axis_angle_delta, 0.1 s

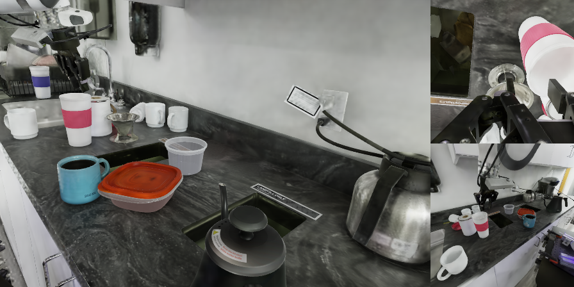R 532 281 197, 27 3 -96, 9 99 6, 44. Camera 12 -492 351, 82 46 -34, 51 -86 6

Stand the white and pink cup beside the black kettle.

position: 0.5 0.5 -3.6; rotation: 0.94 -0.33 0.03 1.2; gripper: 4.5
